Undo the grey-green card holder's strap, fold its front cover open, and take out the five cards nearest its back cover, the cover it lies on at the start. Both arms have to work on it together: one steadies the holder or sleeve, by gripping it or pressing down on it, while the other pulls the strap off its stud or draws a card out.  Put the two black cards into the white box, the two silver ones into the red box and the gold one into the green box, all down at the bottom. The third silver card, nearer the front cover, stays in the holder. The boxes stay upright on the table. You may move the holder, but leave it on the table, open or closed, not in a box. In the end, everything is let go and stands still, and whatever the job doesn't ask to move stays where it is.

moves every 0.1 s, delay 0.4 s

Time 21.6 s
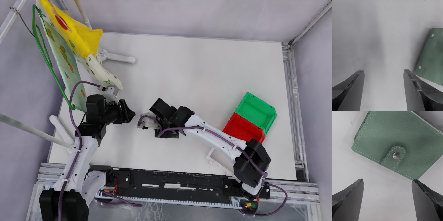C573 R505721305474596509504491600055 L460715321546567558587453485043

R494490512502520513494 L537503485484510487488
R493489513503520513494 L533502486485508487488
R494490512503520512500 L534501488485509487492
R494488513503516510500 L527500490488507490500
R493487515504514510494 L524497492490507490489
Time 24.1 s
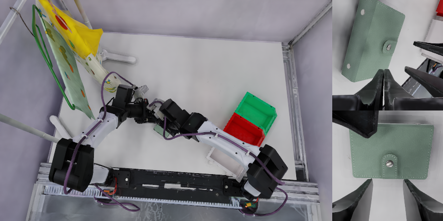C573 R503720308459587528557500582035 L490721313577562513564423492000

hold
hold
hold
hold
hold
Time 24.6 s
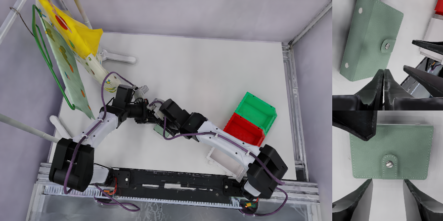C573 R503719308459587528557500582035 L491720313578562512563423492000

R497509501 L505508497
R495516503499501499500 L509515494500502500500
R495517504 L509516494
R496521503 L507520493
R497521502499502498500 L504520492
R498520502 L504520492500499501500
R499518501 L503517494
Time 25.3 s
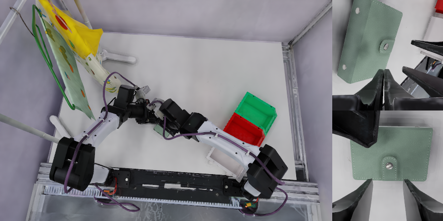C573 R502720309459586529557500582035 L493721312578562511562423490000

R500519500 L501516496
R500519499 L498517497
R501519498 L497517497500497502500
R501519498 L496518496499498502500
R502519498 L497518496499498502500
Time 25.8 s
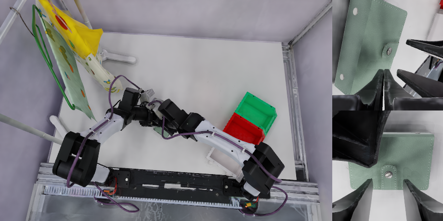C573 R501723310459586530558500581035 L495725310579561508561422489000

R501518498 L497517496500498502500
R501516498 L496514495500498502500
R501515498 L496512495500498502500
R501514499 L496512495499498503500
R501514498498500497500 L495512495499498503500
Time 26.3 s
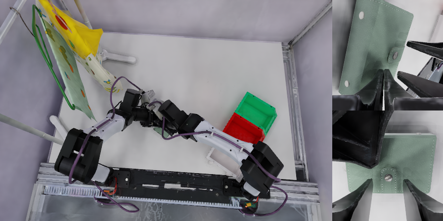C573 R501725310458586530558500581035 L496728310579561509561422489000

R501514498498500497500 L495512495499498503500
R502512498 L495512495499498503500
R501506499 L495512495499498503500
R502506499 L495512495499498504500
R501506498 L495511494498498504500
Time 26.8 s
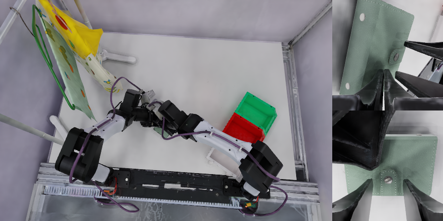C573 R501726310459586530559500581035 L496729310580560509560421489000

R501506498 L494511494498498505500
R501506498 L494511494498499505500
R502506499 L494511494497499506500
R502506499 L494511494497499506500
R502506499 L494511495497499505500
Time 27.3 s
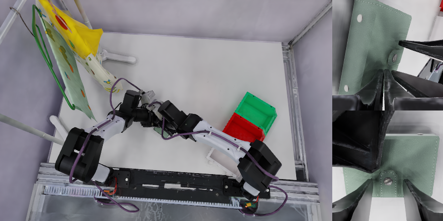C573 R501727310459586530559500581034 L497729310581558510559420488000

R501506498 L494511494497499505500
R502506499 L494511494497499505500
R502508499 L494511494497499506500
R502510499 L494511494497499506500
R501510498499500499466 L494511494497499505500
R501509498499500499466 L494511494497499505500
R502508497498499499479 L494511494497499505500
R503507498499500498482 L494511494497499505500
R503507498499500498482 L494510495498499505500
R502507496499499498482 L494510495498499505500
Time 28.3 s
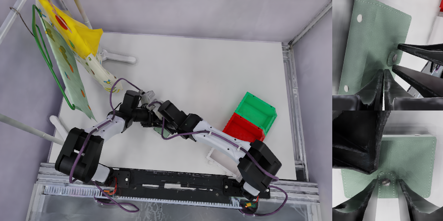C573 R501727311459586531559499581021 L497729310581558510558420488000

R503503497501500502490 L494510495498499505500
R502499497504500505490 L494510495498499505500
R502495497506500509490 L494510495498499505500
R501491496507499510490 L494510495498499505500
R502489496509500513490 L494510495498499505500
R501486495511499516490 L494510495498499505500
R501485495512499518490 L494510495498499505500
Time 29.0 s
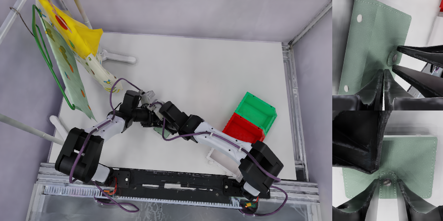C573 R501727310458585532559499581020 L497729310581558510558420488000

R501484496513499519490 L494510496498499505500
R501484495513499520490 L494510496498499505500
R500484495513498520490 L494510496498499505500
R499486496509498515490 L494510496498499505500
R498488497505498509490 L494510496498499505500
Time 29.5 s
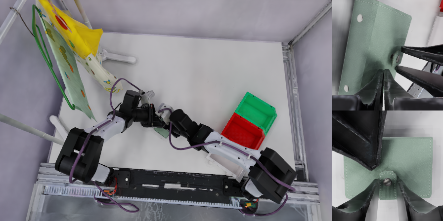C573 R502725310443570544560498580020 L497729310581558510558420488000

R497489498502498505490 L494510496498499505500
R497490498501498504490 L494510496498499505500
R497490498501498503490 L494510496498499505500
R497490498501498503490 L494510496498499505500
R497490498501498503490 L494510496498499505500
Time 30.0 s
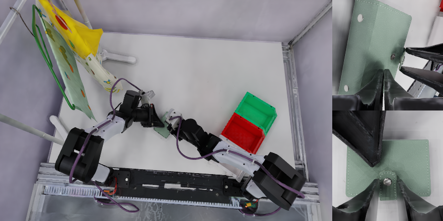C573 R503724309433554552560498580020 L497729310581558510558420488000

R497490498501498503490 L494510496498499505500
R497491498501498503490 L494510496498499505500
R497491498501498503490 L494510496498499505500
R497491499 L494510496498499505500
R496492500 L494510496498499505500
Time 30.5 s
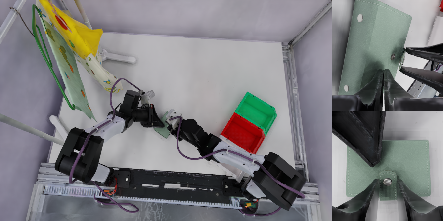C573 R503724309433553552560499580020 L497729310581558510559420488000

R496493501 L493510497498498505500
R496493501 L493510497498498505500
R496493501 L493510497498498505500
R496493501 L493510497498498505500
R496493502 L493510497498498505500
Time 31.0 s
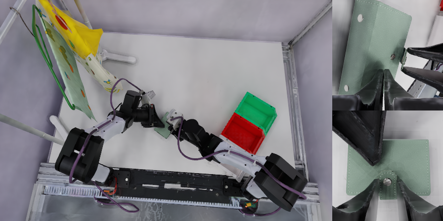C573 R504723308432553551560499580020 L497729310581558510559420488000

R497493503 L493510497498498505500
R497494503 L493510497498498505500
R497494503 L493510497498498505500
R497494502 L493510497498498505500
R497495502 L493510497498498505500
R497495502 L493510497498498505500
R497495503 L493510497498499505500
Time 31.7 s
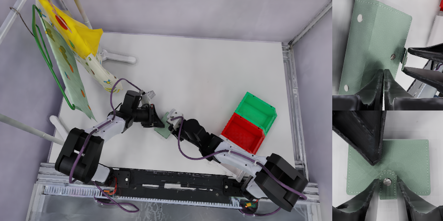C573 R504723308432553551559500580020 L497729310581558510559420488000

R497495503 L493510497498498505500
R497495503 L493510497498498505500
R497495503 L493510497498498505500
R497495502 L493510497498498505500
R497495502 L493510497498498505500
R497495502 L493510497498498505500
R497496502 L493510497498499505500
R502497500 L493510497498498505500
R507498497 L493510497498498505500
R512499494 L493510497498498505500
R516501491 L493511497498499505500
R518507489 L493512497498499505500
R519514487 L493513497498499505500
R520520486498500497490 L492513497498498506500
R521525485497500496490 L492513497498498506500
R519526487496500494490 L492513497498498506500
R516526488495500493490 L492513497498498506500
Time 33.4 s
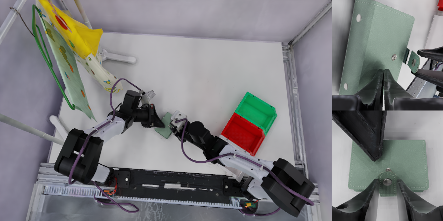C573 R506720307430549552559500581020 L497728310582557510558420487000

R515527489494500492514 L492513498497498506500
R515527489494500492500 L492513498497498506500
R516527490494500492521 L492513498498498506500
R519533490493501490509 L494510497498499504500
R522535488487505491506 L488497502498501505500
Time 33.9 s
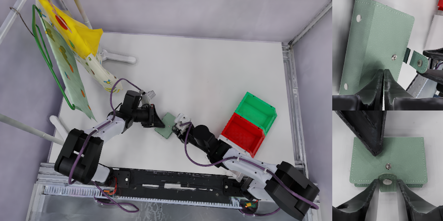C573 R508719305428544554559499580020 L497728310582557510558420487000

R521526489483508494500 L483484507498502507500
R517514492482510498500 L481476509498504508500
R515502495480513503500 L477473517500508511500
R513496496478515506500 L477470524503513512500
R512498498475516508495 L480469529504518512500
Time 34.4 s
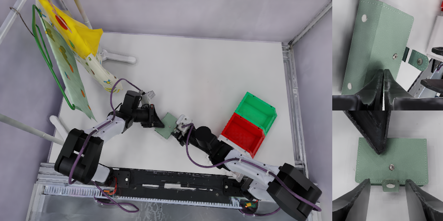C573 R509718303426543552558501581040 L496729310580560510560421488000

R510500499474516509495 L480474528503520512500
R509504500473517510491 L478478523501520512500
R508506499473517510494 L477478521501520512500
R507506500473517511490 L477476523502520512500
R507505501474517511494 L478475525502519512500
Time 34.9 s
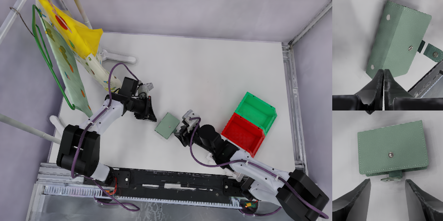C573 R513716303430547553568521571038 L487725317565576500575436482000

R507505503474517512490 L478475526502519512500
R506505503474517512494 L477476525501518513500
R506507503474516512490 L476477525501518513500
R506509502474516511494 L476477524501517513500
R506512502473516511491 L484479516501512508500
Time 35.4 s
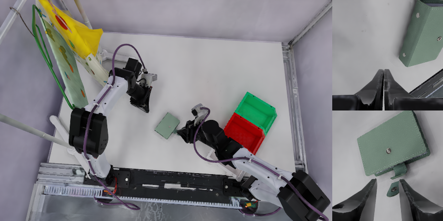C573 R515717304432551553573548548024 L478722327545588486580454463000

R506515502473516511495 L492482507501507502500
R506519502472516510495 L499483501501502498500
R505520502472516510500 L504484503502500495500
R503524502472517511493 L507484506503499494500
R502526502473517511500 L509485507504498493500
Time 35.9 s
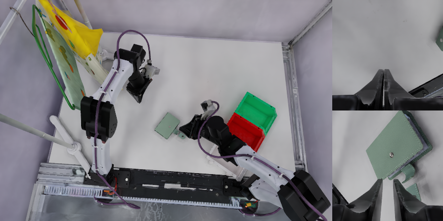C573 R517715307432551553569570521010 L469719336521595478578470445000

R500528502477514509500 L509486507504498493500
R501528501481512506500 L508489505503498494500
R501525500485509504500 L507491504502498495500
R501523500487508503500 L504492503502498496500
R501522500488507502500 L502495501501498498500
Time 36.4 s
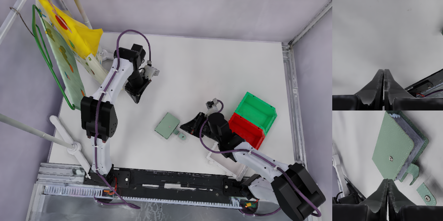C573 R518719309433555551558581489000 L468717335519595477577471443000

R502524499489506501500 L500496500
R502525499489506501500 L500497500
R503522498490504500500 L500497500
R504519497492503499500 L500497500
R505516497493503498500 L500498500
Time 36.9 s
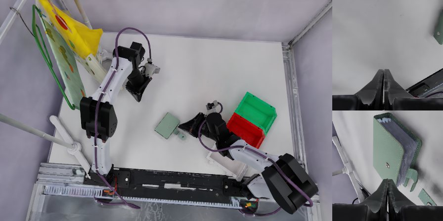C573 R517723310433555550550583475000 L470716336524595478576468444000

R505516497494502497500
R506517496494502496500
R506518496494502496500
R506517496494502496500
R506514496495502497500
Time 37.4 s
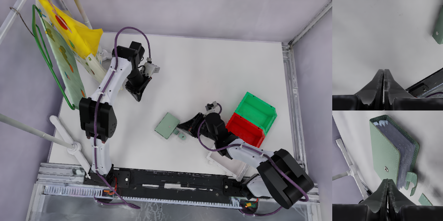C573 R516724311433555550546584470000 L470715336524595479576468444000

R505509498497501497500
R503505499
R501503499
hold
hold
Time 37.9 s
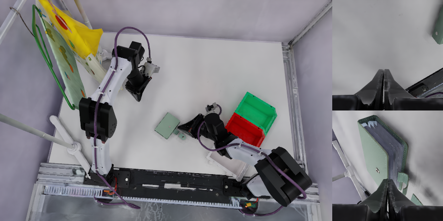C573 R516727310434557548547582467000 L470715336524595479577468444000

hold
hold
R496505503
R493510505500501500500
R490510508
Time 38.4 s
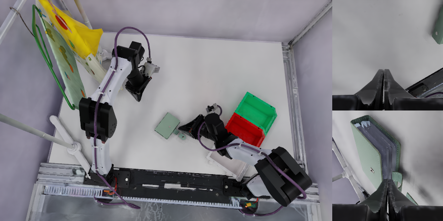C573 R517729309435560547548580465000 L470715336524595479577468444000

R486503512503501502500
R481492515505501504500
R480488516506500504500
R481484509505500503500
R483480504504500503500
R482475499504500503500
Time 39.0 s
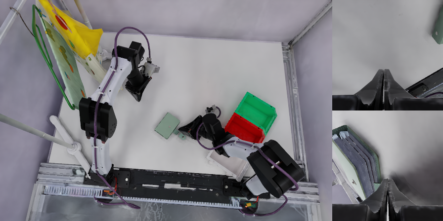C573 R517736310438564546550577460000 L470715336524595479577468444000

R482471497503500503500
R478466499503500503500
R473462502503500504500
R469462511504500504500
R467463517504501504500
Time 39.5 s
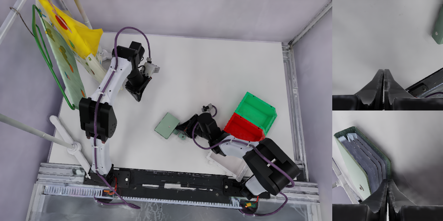C573 R513735311438563547550578462000 L470715336524595479577468444000

R464468524504501504500
R462476526503501504500
R463491526
R465501522
R466506521
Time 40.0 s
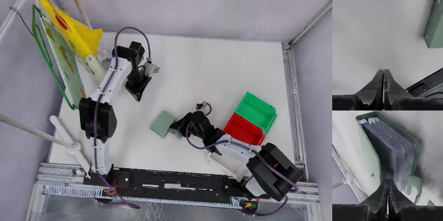C573 R505726312437562547550578463000 L470715336524595479577469444000

R465505522
R468507520
R471510518502500503500
R476514514502500503500
R479516512503500503500
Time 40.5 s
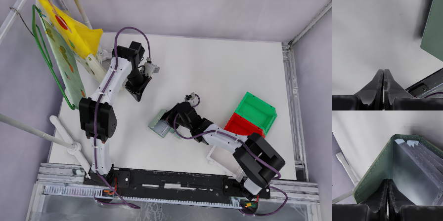C573 R493726321437562548549579463000 L470715336524595479577469444000

R496497499
R511478486
R525472475
R533468469
R532468472
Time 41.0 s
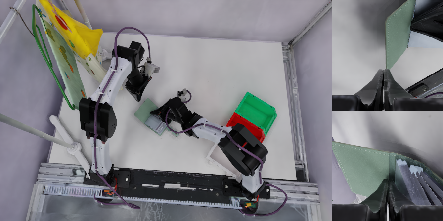C573 R484732328436560548547580464000 L470715336524595479577469444000

R532474476
R531481478503499502500
R530487481502499501500
R522487487503498502500
R515487493504498503500
